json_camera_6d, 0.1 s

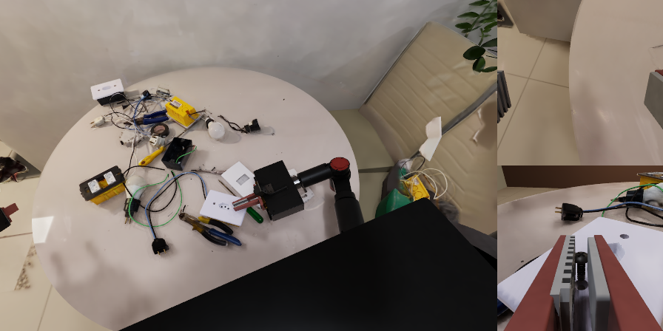R -28 107 634, -93 36 -1, -31 -78 55, 6. L -604 116 560, -27 -20 94, 93 -30 20, 70. Base. Head -22 55. Camera 658, 0 -57 -82
{"right": {"position": [-0.028, 0.107, 0.634], "rotation": [-0.190, -0.513, -0.837, -0.308, -0.778, 0.547], "gripper": 0.006}, "left": {"position": [-0.604, 0.116, 0.560], "rotation": [-0.244, -0.931, -0.272, 0.931, -0.303, 0.205], "gripper": 0.070}, "base": [0.000, 0.000, 0.000], "head": [-0.384, 0.959]}

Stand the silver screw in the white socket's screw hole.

{"right": {"position": [-0.028, 0.109, 0.637], "rotation": [-0.191, -0.516, -0.835, -0.308, -0.777, 0.550], "gripper": 0.001}, "left": {"position": [-0.604, 0.116, 0.560], "rotation": [-0.244, -0.931, -0.272, 0.931, -0.303, 0.205], "gripper": 0.070}, "base": [0.000, 0.000, 0.000], "head": [-0.383, 0.956]}
